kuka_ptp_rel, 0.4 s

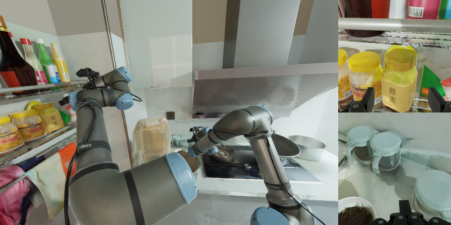R joints -61 -120 -108 7 93 -1, 704 -52 133, 65 40 -65, 52 -86 -2, 1. L joints -54 -55 -100 -67 148 -38, 180 548 658, -16 93 -33, 98 17 0, 71. Camera -337 1 757, 95 12 -30, 11 -99 -6

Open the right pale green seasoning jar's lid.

R: PTP_REL {A1 -10.16, A2 -5.19, A3 10.38, A4 -10.84, A5 22.13, A6 -21.29}
R: GRIP(0.5)
L: GRIP(72.1)
